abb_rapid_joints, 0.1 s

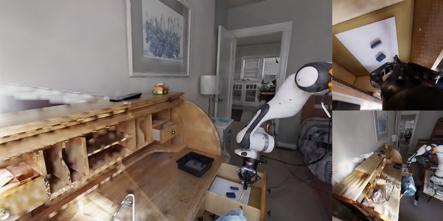R joints -32 44 7 -115 20 147 -137, 497 -175 -81, -4 33 -94, -100 -6 2, 7. Camera 167 679 543, 75 -63 -21, -64 -76 -1
MoveAbsJ [-31.6,43.5,7.2,-115.2,20.5,146.7,-136.6], vmax, fine, tool0;
g_MoveTo 6.8;

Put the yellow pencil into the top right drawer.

MoveAbsJ [-31.9,47.8,8.2,-112.6,20.8,148.4,-138.0], vmax, fine, tool0;
g_MoveTo 0.1;
